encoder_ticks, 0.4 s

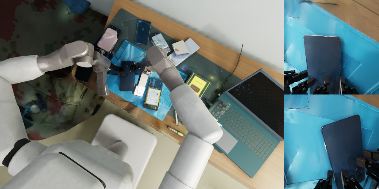R joints 88 4 -115 -55 -13 -49 35, 461 87 17, -7 38 -92, -18 90 39, 19. L joints -61 56 75 -102 21 -21 -59, 422 145 19, 16 -36 -92, -39 83 -39, 21. Camera 220 -79 892, 17 8 -98, 44 -90 0
3053,2090,740,1427,1902,1486,2441,19,1356,2684,2905,889,2284,1811,1371,21

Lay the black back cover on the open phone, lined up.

3061,2100,782,1398,1922,1486,2489,19,1336,2689,2893,873,2257,1812,1349,20
